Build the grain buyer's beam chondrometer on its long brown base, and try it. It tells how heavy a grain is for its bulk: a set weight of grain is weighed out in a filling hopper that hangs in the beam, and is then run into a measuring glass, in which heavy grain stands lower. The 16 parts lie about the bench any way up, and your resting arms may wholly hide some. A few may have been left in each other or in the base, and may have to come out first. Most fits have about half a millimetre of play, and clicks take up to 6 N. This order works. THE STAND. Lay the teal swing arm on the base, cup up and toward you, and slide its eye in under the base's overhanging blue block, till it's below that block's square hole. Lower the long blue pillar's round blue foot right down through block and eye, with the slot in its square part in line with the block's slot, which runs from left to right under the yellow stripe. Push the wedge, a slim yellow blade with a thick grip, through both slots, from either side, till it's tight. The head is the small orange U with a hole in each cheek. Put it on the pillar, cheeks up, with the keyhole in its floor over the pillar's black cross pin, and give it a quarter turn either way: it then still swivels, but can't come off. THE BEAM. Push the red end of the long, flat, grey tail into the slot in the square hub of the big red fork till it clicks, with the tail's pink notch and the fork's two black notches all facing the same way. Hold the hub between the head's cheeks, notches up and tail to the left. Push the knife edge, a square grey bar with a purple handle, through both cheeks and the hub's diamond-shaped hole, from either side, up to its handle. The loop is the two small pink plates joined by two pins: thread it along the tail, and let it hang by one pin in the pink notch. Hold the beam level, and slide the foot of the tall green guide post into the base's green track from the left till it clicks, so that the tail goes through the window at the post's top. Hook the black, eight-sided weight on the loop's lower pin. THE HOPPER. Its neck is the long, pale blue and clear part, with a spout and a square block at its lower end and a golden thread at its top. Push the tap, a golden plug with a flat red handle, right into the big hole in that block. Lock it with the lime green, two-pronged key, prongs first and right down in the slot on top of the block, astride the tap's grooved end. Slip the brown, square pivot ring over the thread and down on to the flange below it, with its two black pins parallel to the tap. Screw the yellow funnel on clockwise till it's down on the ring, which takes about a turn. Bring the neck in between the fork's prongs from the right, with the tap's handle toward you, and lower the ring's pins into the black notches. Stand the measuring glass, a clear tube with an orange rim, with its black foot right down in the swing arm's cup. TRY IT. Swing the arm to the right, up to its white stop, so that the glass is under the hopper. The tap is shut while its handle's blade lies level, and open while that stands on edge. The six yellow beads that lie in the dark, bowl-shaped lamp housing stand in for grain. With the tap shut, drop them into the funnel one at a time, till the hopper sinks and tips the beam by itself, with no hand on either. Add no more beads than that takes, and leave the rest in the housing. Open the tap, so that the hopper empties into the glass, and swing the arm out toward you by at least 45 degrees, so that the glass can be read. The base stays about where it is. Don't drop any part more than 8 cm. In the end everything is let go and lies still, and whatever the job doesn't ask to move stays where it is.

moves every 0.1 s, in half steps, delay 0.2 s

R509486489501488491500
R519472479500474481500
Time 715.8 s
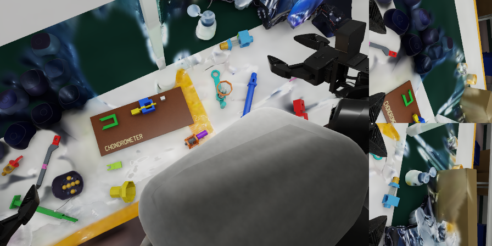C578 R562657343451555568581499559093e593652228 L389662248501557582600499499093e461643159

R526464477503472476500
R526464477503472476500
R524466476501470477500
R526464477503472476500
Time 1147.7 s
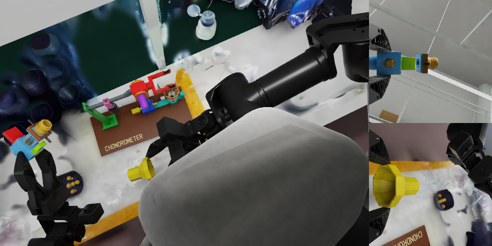C578 R469685255429557459472531591068e587608311 L403643267482448584517582554036e442630149

R519482519526478515490
R518482515526478515490
R518480515526478517490
R519480515524478517490
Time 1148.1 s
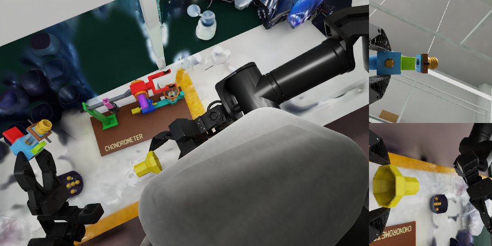C578 R474681260429557459455508589068e592602312 L403643267482448584517582554036e442630149

R518482515524478517490
R518484515526478517490
R518482515526478517490
R518482515526478517490
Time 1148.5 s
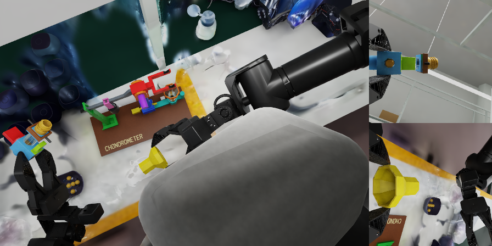C578 R478677263429556458441485579068e597598311 L403643267482448584517582554036e442630149

R516484516526478517490
R516484516526480517490
R516484518526480517490
R518484517524478515490
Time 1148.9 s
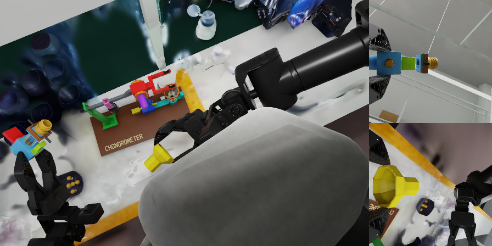C578 R481673266428555457433462563068e601594311 L403643267482448584517582554036e442630149

R517484520526480517490
R515486520526482517490e520492491
R516484516526480517490
R514482519527480519490
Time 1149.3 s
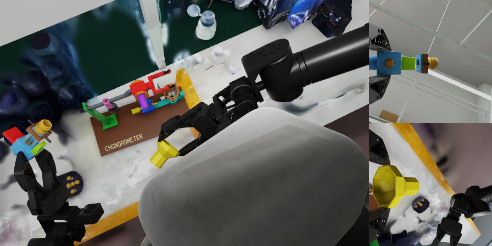C578 R484670270428554457430443543068e604591309 L403643267482448584517582554036e442630149

R512480519527480519490
R513482521526480517490
R513480521527480519490
R513480521527482519490
